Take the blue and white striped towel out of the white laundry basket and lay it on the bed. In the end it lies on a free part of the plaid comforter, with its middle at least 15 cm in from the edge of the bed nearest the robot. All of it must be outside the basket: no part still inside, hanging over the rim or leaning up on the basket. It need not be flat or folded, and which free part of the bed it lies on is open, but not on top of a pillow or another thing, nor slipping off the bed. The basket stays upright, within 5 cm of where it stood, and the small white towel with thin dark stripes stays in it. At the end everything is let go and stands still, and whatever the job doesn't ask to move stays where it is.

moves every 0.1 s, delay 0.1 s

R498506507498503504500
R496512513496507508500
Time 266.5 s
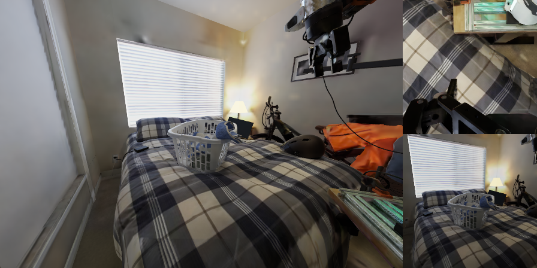C514 R591481355528596496468506405084e661419280

R491523525493513515500
R488532535490518521500
R487538541489522524500
R486540544488523525500
R485540544488523526500
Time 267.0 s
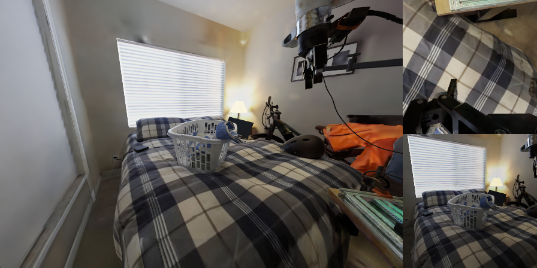C514 R588490365506598483452488413084e659418284

R484540545488522526500
R484539546489522525500
R485539547489522525500
R484539547489522525500
R484540548489522525500
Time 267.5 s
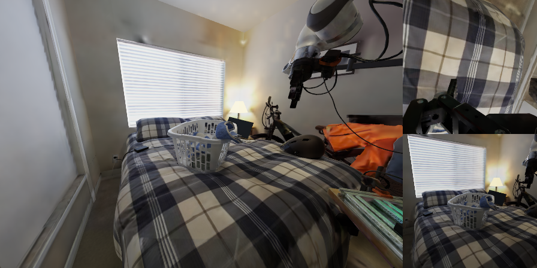C514 R582505383462588471438453437084e652416295

R484540549490521524500
R485541551490521523500
R485541554491521522500
R487541557491521521500
R488543558492520519500
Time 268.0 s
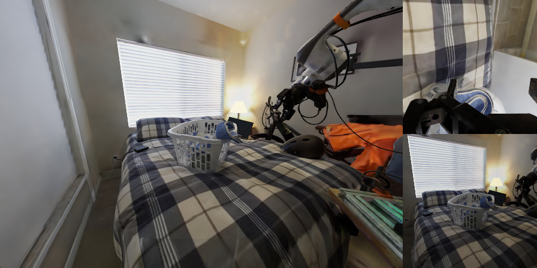C514 R577517396428564475445424464084e637416309

R489547559492519518500
R491551558491519519500
R491551556490519521500
R493546551490517520500
R494540547491516520500
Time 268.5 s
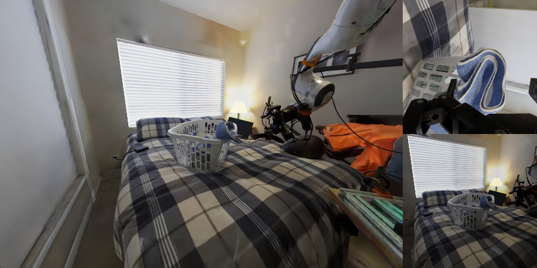C514 R571533416407536494465407492084e607428333

R495527537494511516500
R495516528496508512500
R497505518499504508500
R497497512500502505500
R498493508501501503500
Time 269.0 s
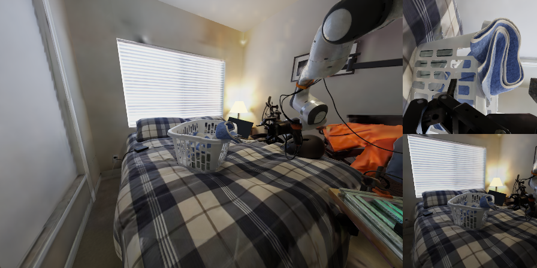C514 R570542424403523503477403501084e602440346

R499492507501501503500
R499493506500501503500
R499493505
R500495504
R500497502
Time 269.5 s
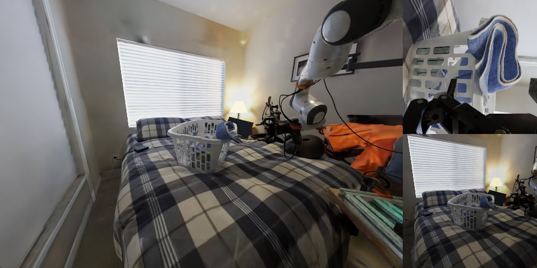C514 R570541426402522504478402500084e603441347

R500498501
hold
hold
hold
hold
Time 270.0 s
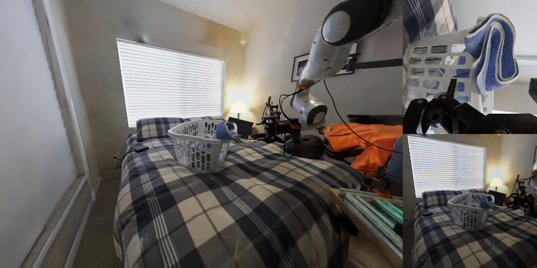C514 R570541426402521504479402501084e603441347

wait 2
R486502504
R472504508
R455507511
R445513513500501498500
R442517511500501497500
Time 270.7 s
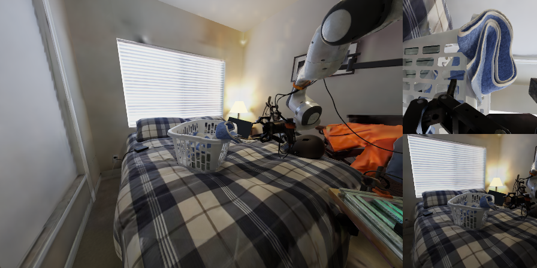C514 R562540428402518504482402501084e602441347

R444519508500501496500
R458518505500501496500
R470516505501501496500
R486512504501501496500
R495510504501501496500
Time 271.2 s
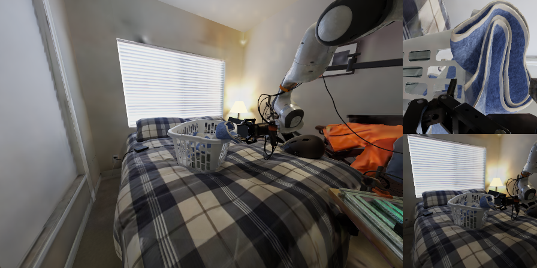C514 R543543430402518504482402501084e596444346

R500508504500501496500
R500507503500501497500
R500507503500501497500
R500507503501501497500
R500507502
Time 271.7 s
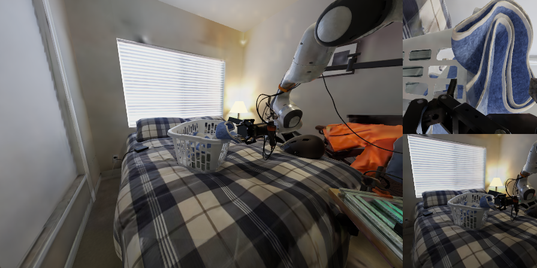C514 R543544430402519505481402502084e595444346

R499505501
R499503500
hold
hold
hold
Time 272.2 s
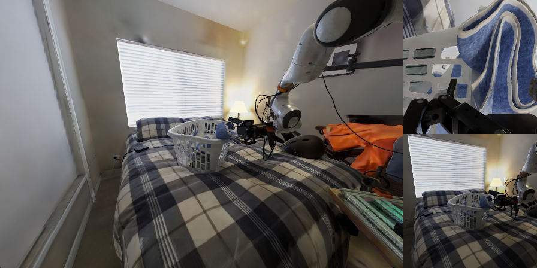C514 R542545431402521505480402501084e595444346

hold
hold
hold
hold
hold
R500500499500500500460
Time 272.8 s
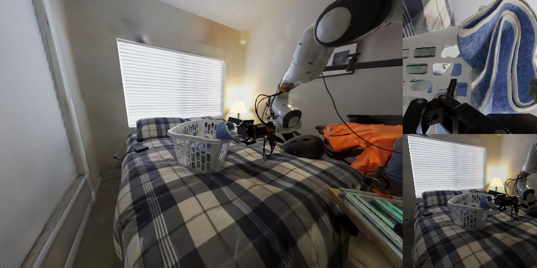C514 R543545431402521505479402501084e595444346

R500500499500500500460
R500500499500500500460
R500500499500500500460
R500500499500500500460
R500500499500500500460
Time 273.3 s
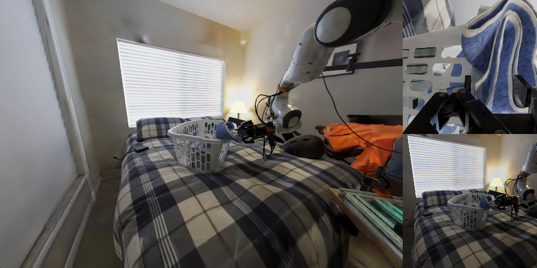C514 R542545431402521505479402501048e595444346

R500499499500500500460
R500499499500500500466
R500499499500500500475
R500500498500499500477
R500500498500499500478
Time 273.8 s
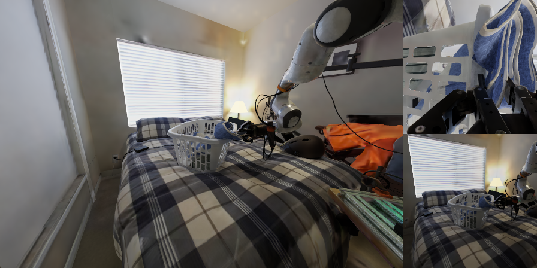C514 R543545431402521505479402501022e595444346

R500500498500499500478
R500500498
R500500498
R500500498
R500500498
R500500498
R500500498
R500500498
R500501498
R500501498
R500501498
R500501498
hold
R500494498
R501487498
R501467498
R502448499
R503426499499502500480
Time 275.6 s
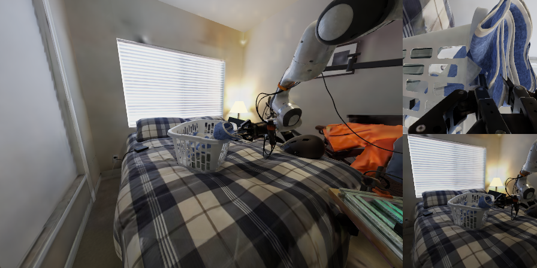C514 R543541430402521502478402499019e597441343

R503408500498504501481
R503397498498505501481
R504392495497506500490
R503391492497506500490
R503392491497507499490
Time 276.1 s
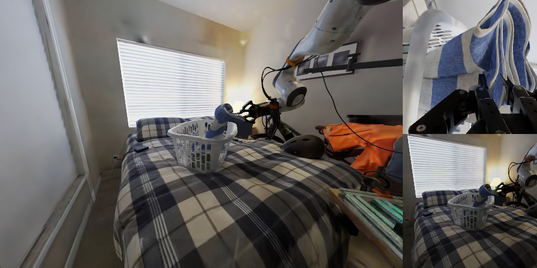C514 R543514430403525501475403497019e605428332

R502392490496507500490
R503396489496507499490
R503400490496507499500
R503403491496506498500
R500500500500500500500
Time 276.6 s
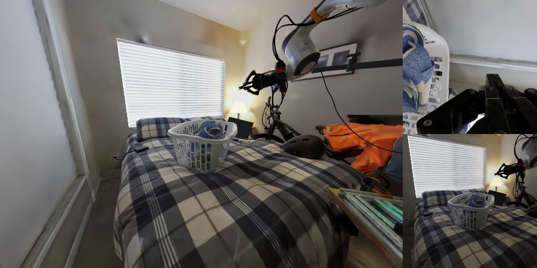C514 R543477426405530503470405498000e623416315

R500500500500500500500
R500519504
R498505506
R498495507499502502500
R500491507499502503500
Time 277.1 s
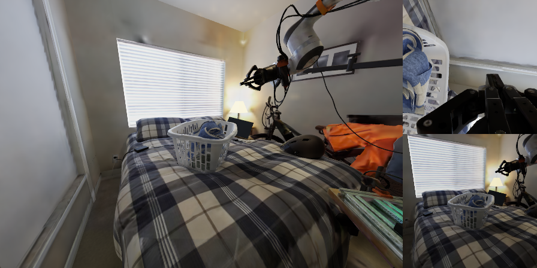C514 R543476424405533501467406497000e626415312

R500491507499502503500
R498496513502501499540
R497500518505499495540
R493511528510495487540
R491521536514492479540
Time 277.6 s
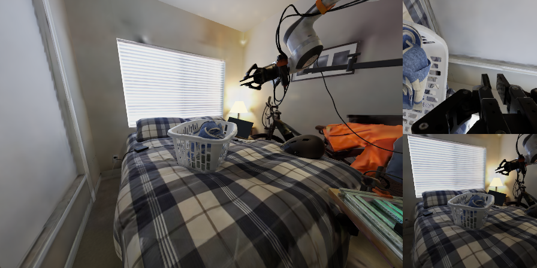C514 R543475426406534502466406494016e625416313

R489528542516490475540
R487532546518490473540
R487533548518489472540
R488533549519489472537
R489532551519489472528
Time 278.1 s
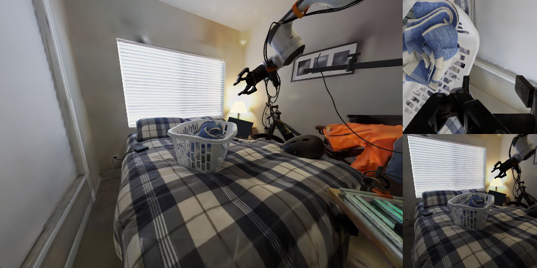C514 R540485439422563500441427467066e611421322

R490531552520490472519
R491530553520490472510
R491530553521490472500
R490529553521490472500
R490528554521490472500
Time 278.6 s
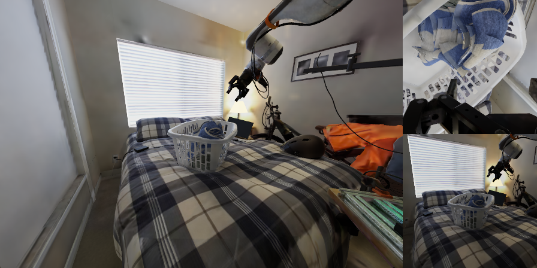C514 R537495452444583506428456446084e598430330

R491526551520491474500
R492523548519491476500
R494517539515493482500
R496511531512495487500
R498505523508498492500
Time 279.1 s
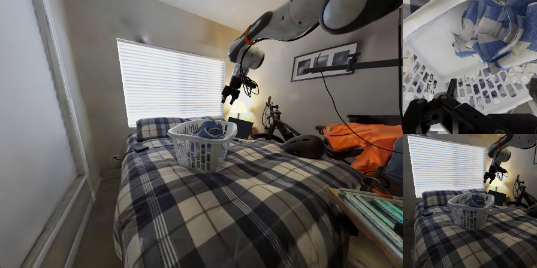C514 R534505465469593519428490431084e588441337

R501500516506499496500
R501497512504500498500
R501497510503501499500
R501498509
R501499508
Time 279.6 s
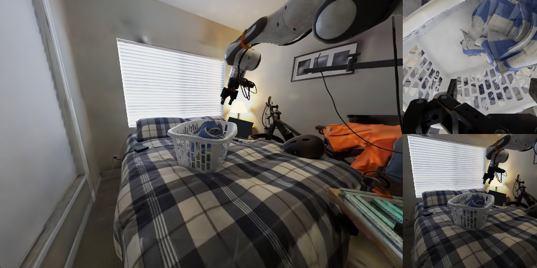C514 R534505468473594522429496429084e586444338

R501500507
R501500505
R500500504
R500500502
hold
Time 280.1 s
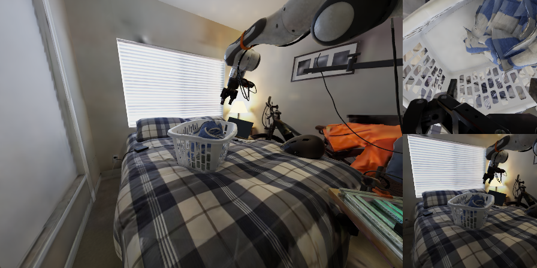C514 R534506470474593524429498429084e586445339

hold
hold
hold
R494501489500499501500
R490502479500497500500
